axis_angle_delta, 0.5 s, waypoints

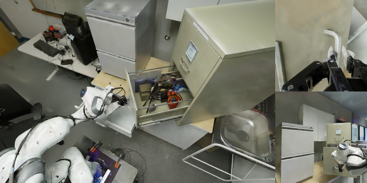R 501 -30 221, 50 -47 -72, -51 51 -69, 14. Camera 102 -346 1116, 49 28 -82, 50 -87 0

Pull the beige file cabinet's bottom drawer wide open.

position: -4.6 3.1 0.3; rotation: -0.82 -0.23 -0.53 1.8; gripper: 0.0
